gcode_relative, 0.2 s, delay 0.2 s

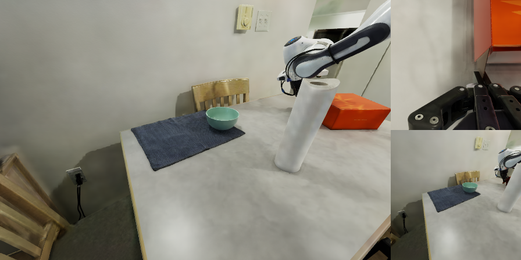R 705 -296 55, -13 -46 -88, -87 48 -13, 3. Camera 257 599 373, 77 -39 -51, -47 -88 -2

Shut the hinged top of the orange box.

G91 G1 X0.0 Y0.0 Z0.0 A0.0 B0.0 C0.0 S0.2
